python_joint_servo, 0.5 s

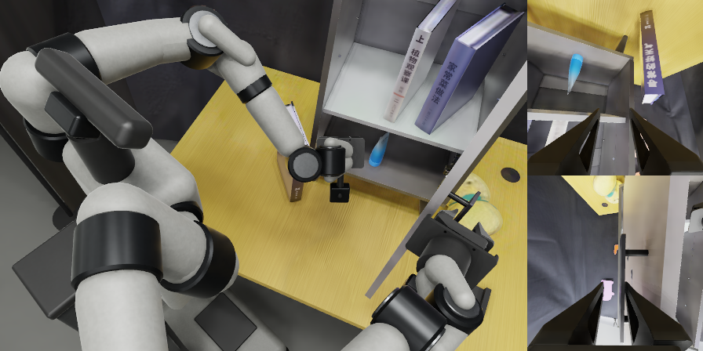R joints -117 118 -113 -119 -100 -11 10, 308 -396 523, 94 6 -35, -7 100 0, 32. L joints -86 -10 -103 -87 -34 57 -82, 441 -94 312, 58 41 -71, -64 76 -8, 45. Camera -106 -365 1064, 41 38 -83, 69 -73 1
right.servo_j([-2.051, 2.054, -1.968, -2.070, -1.746, -0.192, 0.170])
right.gripper.move(0.032)
left.servo_j([-1.495, -0.179, -1.801, -1.517, -0.586, 0.990, -1.439])
left.gripper.move(0.045)

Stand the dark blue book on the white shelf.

left.servo_j([-1.440, -0.266, -1.865, -1.498, -0.363, 1.214, -1.485])
left.gripper.move(0.046)
